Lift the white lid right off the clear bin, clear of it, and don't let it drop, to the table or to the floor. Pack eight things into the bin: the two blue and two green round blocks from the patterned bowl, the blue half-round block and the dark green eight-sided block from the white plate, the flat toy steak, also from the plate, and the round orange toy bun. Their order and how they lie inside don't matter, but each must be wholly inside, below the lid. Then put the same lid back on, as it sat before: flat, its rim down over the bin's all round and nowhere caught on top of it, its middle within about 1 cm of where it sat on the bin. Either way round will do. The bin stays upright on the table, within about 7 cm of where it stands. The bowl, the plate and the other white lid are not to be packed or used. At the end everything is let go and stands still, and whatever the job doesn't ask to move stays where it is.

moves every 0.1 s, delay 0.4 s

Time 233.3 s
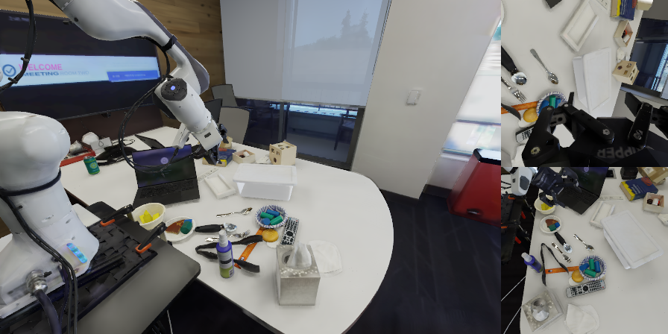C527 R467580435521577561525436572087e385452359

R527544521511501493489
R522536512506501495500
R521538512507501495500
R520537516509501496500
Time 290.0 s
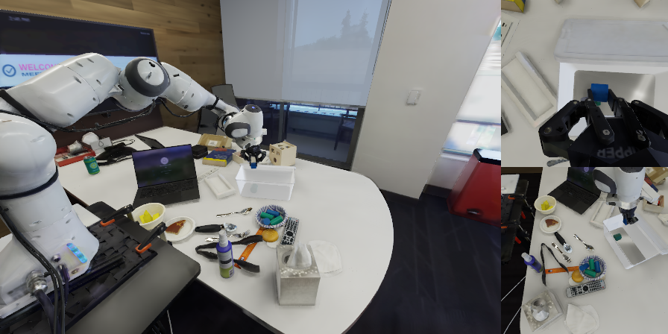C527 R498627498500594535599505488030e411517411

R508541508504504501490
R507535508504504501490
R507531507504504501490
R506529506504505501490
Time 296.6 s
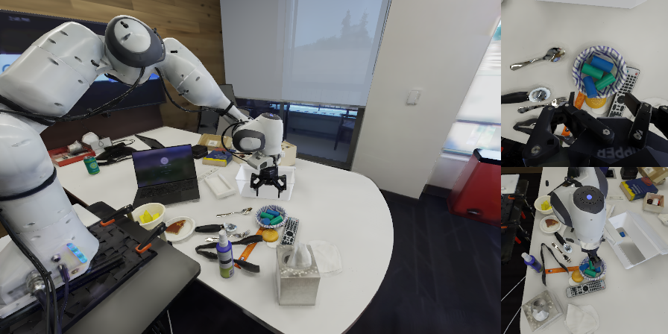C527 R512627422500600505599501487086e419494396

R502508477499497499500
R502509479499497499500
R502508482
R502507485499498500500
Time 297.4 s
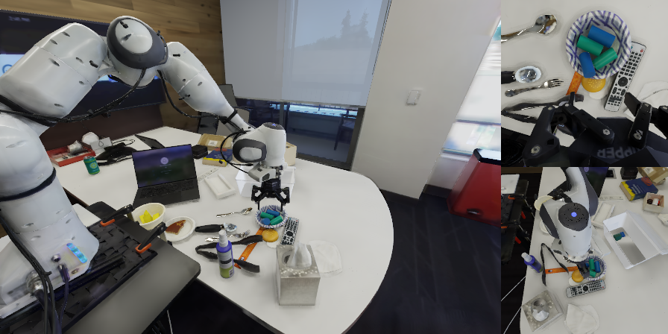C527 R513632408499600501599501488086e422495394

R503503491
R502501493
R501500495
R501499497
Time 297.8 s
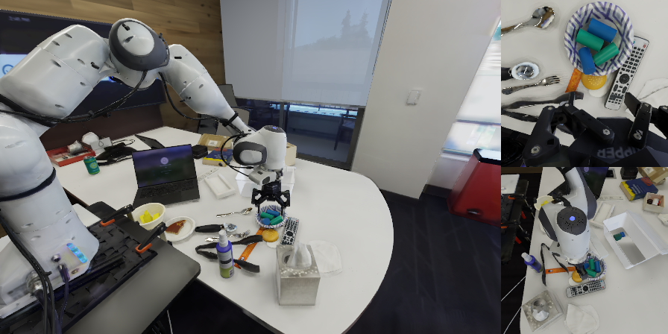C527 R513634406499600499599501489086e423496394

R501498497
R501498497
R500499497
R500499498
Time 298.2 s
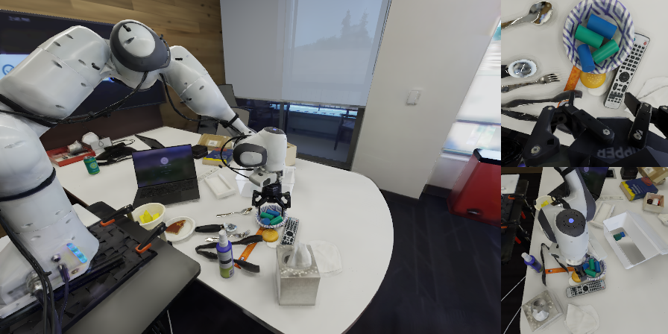C527 R513635405500600499599500489086e423496394

hold
R499498502
R498498503
R498498502
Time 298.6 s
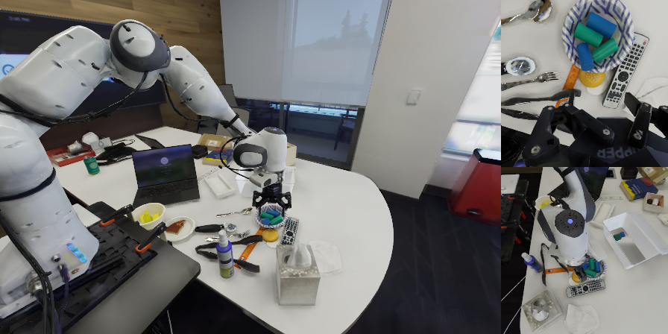C527 R514635404500600499600500491086e423496394

R498498502
R498498501
R498498501
R499498501
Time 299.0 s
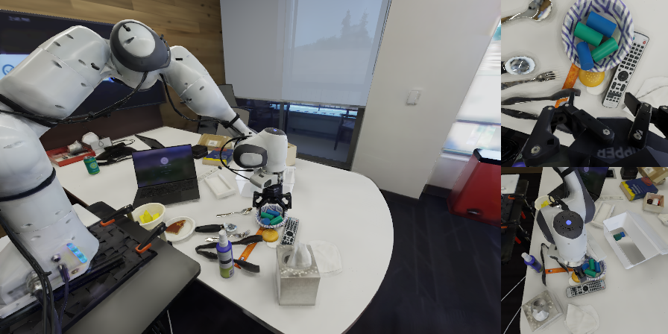C527 R514635404500600500600500491086e423496394

hold
hold
hold
hold
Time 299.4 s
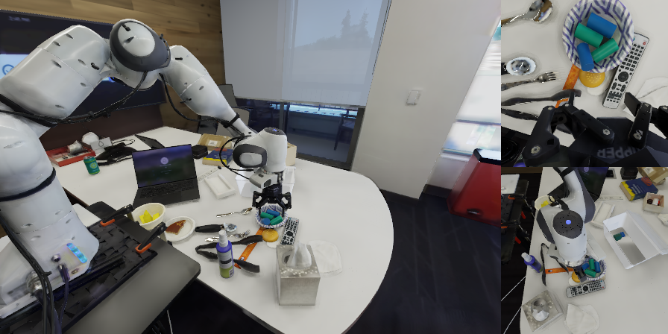C527 R514635404500600500600500491086e423496394

hold
R500513500499502500500
R500525501499505500500
R501539501499507500500
R503550500499509500500
R506551499498508499500
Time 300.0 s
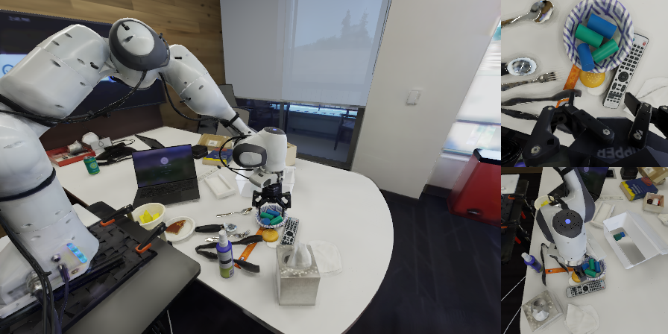C527 R514635404500600500600500491086e423496394

R510549500498507499500
R512544501498505499500
R512539503499504499500
R512530503499503499500
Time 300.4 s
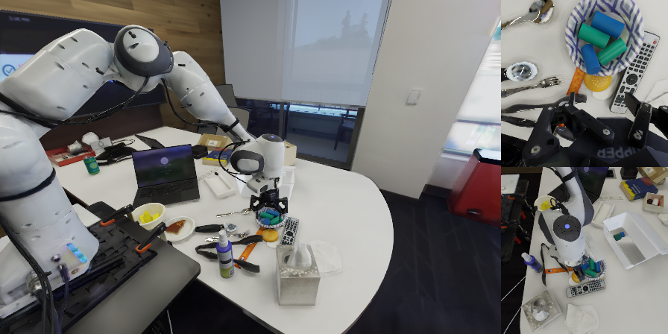C527 R511644404499600501599501486086e425500395

R512526503499503499500
R511524502499503499500
R510520502500503499500
R509520502500503499500
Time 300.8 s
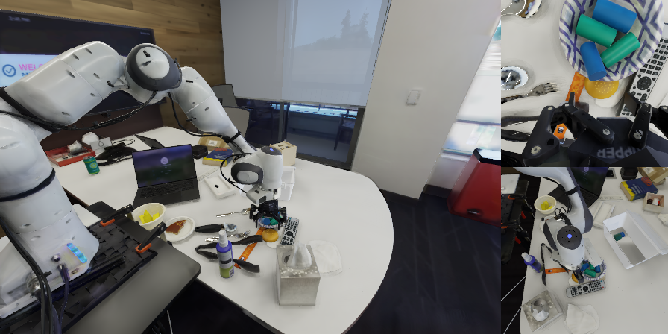C527 R511653404499600500599501484086e427508396

R508520501
R508520501
R508520501
R508520501
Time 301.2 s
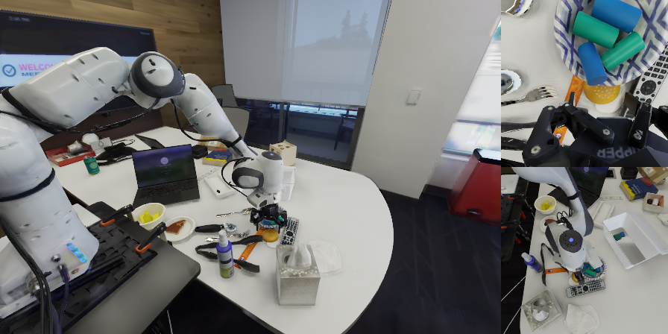C527 R511657404499600500599501484086e429511396

R508521501
R508518501
R508515501
R507513501
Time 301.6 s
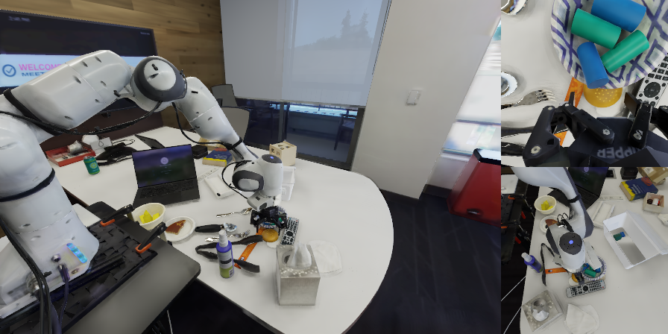C527 R512660404499600500599501483086e429513396

R507511501
R506510501
R504507501
R502504501
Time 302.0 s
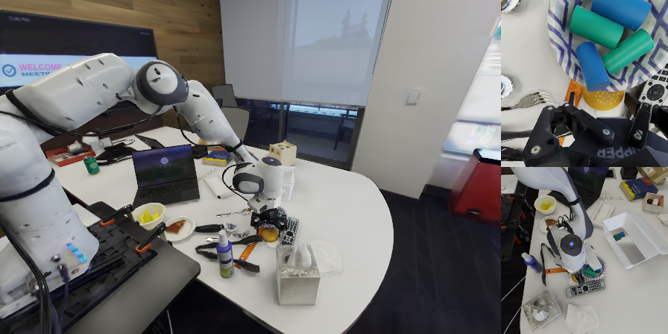C527 R512662404499600500599501483086e430516396

hold
hold
hold
hold
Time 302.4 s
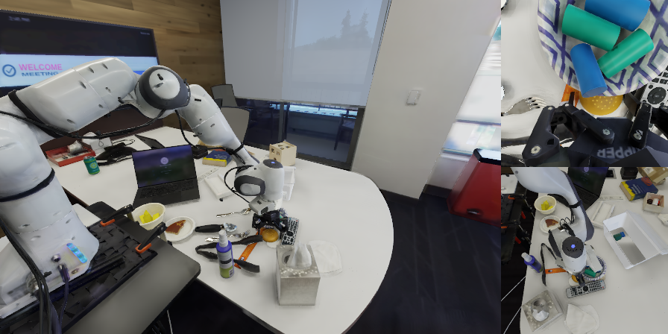C527 R513664405500600500598500482086e431518396

R499499498
R499499498
R499499498
R499499498
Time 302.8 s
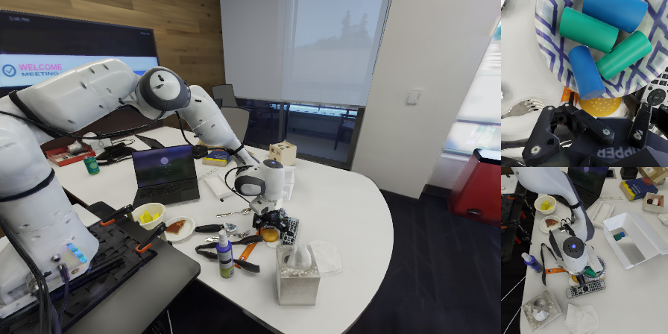C527 R514664405500600500598500481086e431518396

R499499498
R499499498
R498499499
R498499499
R498499499
R498499499
R498499499
R498499499
R498499499
R498499499
hold
R499499499499499500460
R499499499499499500460
R500500499499499500460
R501503498499499499460
R501504498499499499460
R501504498499499499460
R501504498499499499460
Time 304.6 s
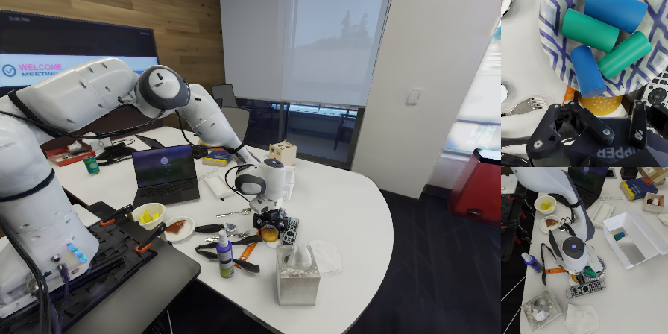C527 R513663405499600501598501481071e431518396

R501504498
R501504499
R501504499
R501504499
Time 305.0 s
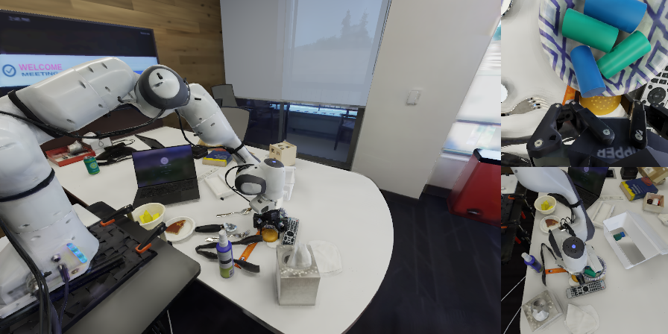C527 R513663405499600500598501481071e431518396

R501504499
R501504499
R501504499
R501504499
R501504499
R501504499
R501504499
R501504499
R501500493
R501497486
R503493482
R504489480
R505484484
R505480490
R505475496
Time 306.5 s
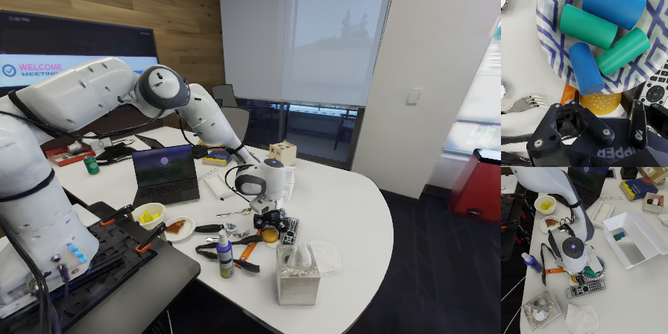C527 R514663403500600499598500482071e431518395

R505470500
R504459505
R502450507503500501490
R499436516503500499490
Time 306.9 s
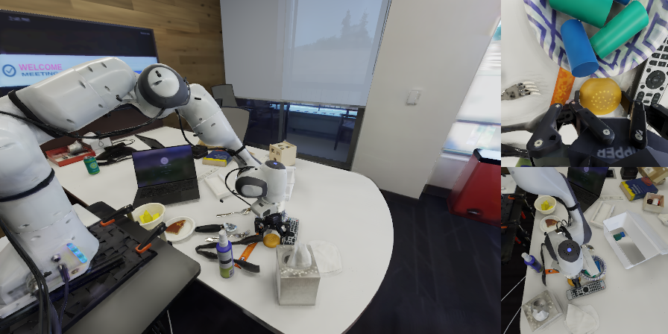C527 R515662397500600497598499482071e431516395

R496426524504500497490
R493419534504500495490
R490437529503501496490
R489437531503501495490
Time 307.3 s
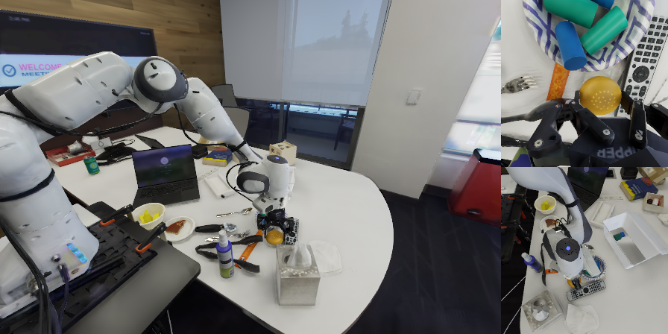C527 R518656397502600497598498482071e430512394

R492443538503502494490
R496443548503502493490
R498452553503502492490
R499461554503502492490
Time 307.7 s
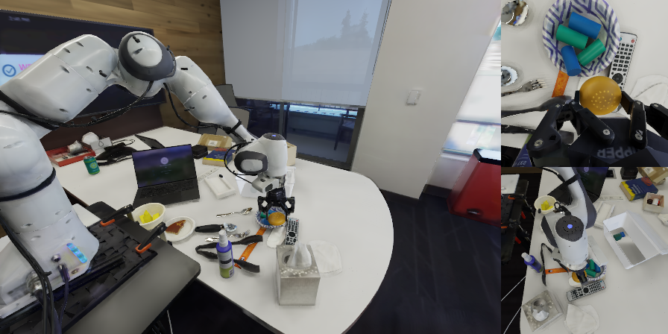C527 R519636406508600500598492484071e423500396

R500470550503503492490
R502479535503503494490
R505482535503503494490
R508484539503503493490
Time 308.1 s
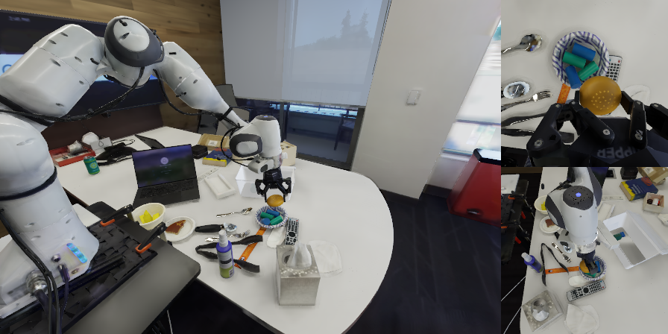C527 R519624421516599502598485485071e416494399

R511484546503502492490
R510487539502502493490
R510491542501502493490
R512494544501502493490
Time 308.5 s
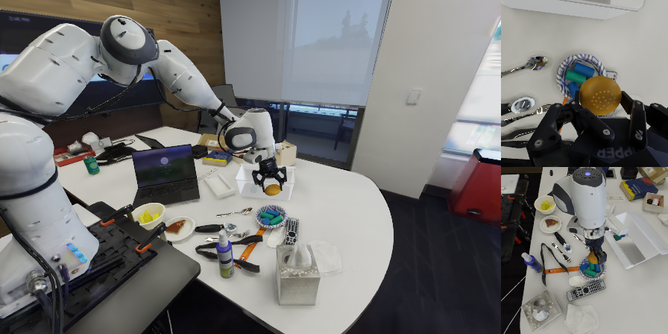C527 R518621430521598503597480485071e412493402

R513494550502502492490
R513495541502502493490
R513495543502502493490
R513496545502502492490
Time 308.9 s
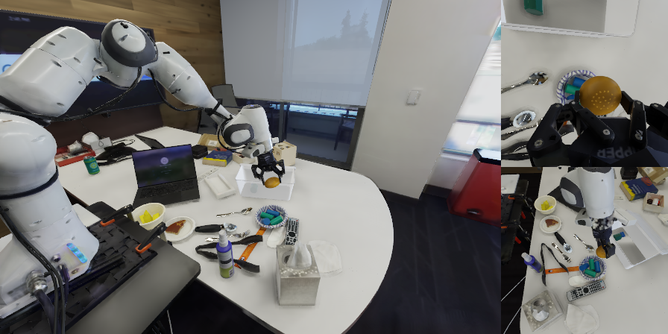C527 R518619441526597504596475485071e409495405

R514495551502502491490
R512495543502502492490
R512497545502502492490
R512499547503502492490
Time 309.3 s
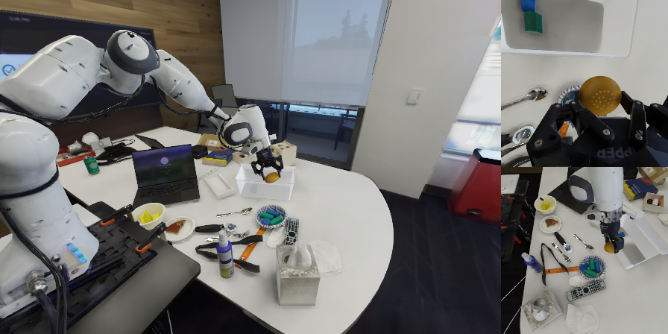C527 R519619452531595505594470485071e407501409

R513499552503502492490
R512499543503502494490
R511505543502502494490
R511511544502502494490
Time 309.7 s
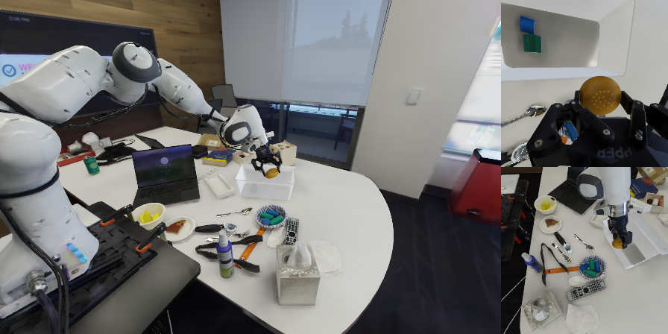C527 R521620464537593506592464484071e405507412

R510514544502502495490
R508524539502501495490
R507533533502501496490
R507540522502501498490
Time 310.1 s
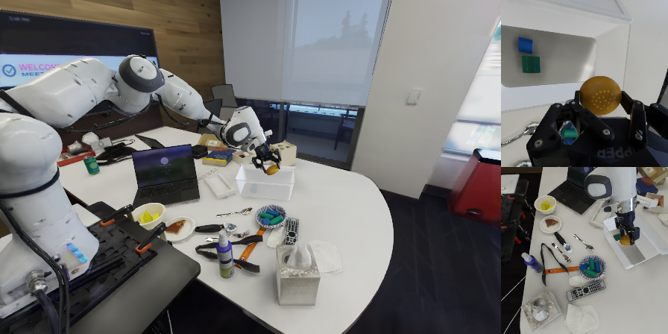C527 R523622476543590507589458484071e405517415

R508544514
R509543509
R509537508503502499490
R508527509503502499490
